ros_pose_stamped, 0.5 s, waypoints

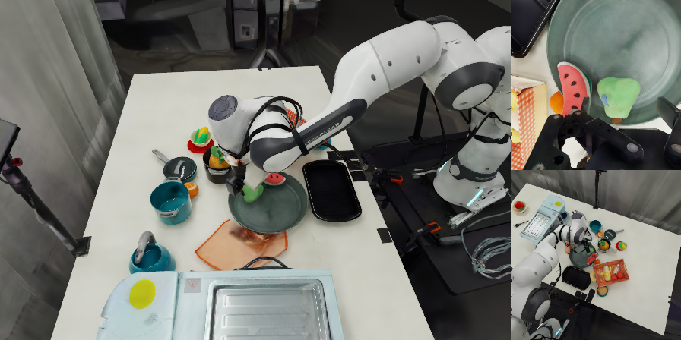R 672 -118 92, -22 -14 -97, 79 55 -26, 88. Camera 813 492 843, -16 -65 -74, -97 24 0
pose: {position: {x: 0.6722, y: -0.1179, z: 0.0920}, orientation: {x: -0.460, y: -0.878, z: 0.114, w: 0.063}}
gripper: {position: 0.0882}

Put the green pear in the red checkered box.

pose: {position: {x: 0.6648, y: -0.1272, z: 0.0318}, orientation: {x: -0.466, y: -0.876, z: 0.112, w: 0.062}}
gripper: {position: 0.0879}
